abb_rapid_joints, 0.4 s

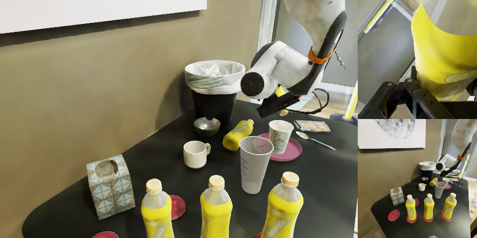R joints 31 37 -49 -125 -87 140 114, 534 -337 231, 15 -93 -33, 75 33 -58, 61. Camera 219 573 564, 61 -65 -46, -75 -66 -5
MoveAbsJ [30.8,37.3,-49.0,-124.9,-86.9,140.5,113.6], vmax, fine, tool0;
g_MoveTo 61.2;

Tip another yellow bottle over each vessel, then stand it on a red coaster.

MoveAbsJ [26.1,32.5,-47.0,-123.1,-76.0,144.8,91.8], vmax, fine, tool0;
g_MoveTo 21.3;
